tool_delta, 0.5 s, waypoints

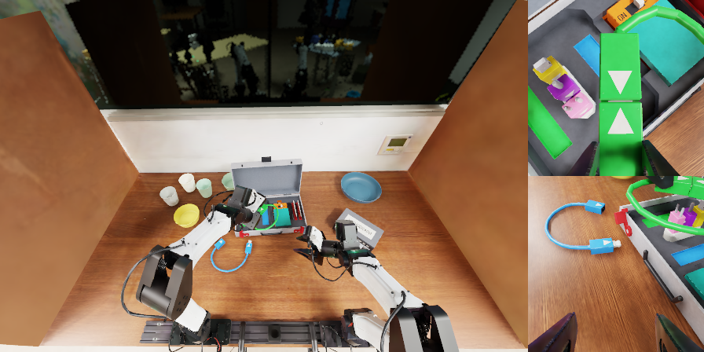R 114 737 327, -85 42 31, 33 -3 94, 44. L -52 736 449, 34 82 46, 81 -2 -58, 24. Camera 878, -2 74 68, 100 2 0

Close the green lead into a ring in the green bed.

R500500500500499501501 L496433510545501437476
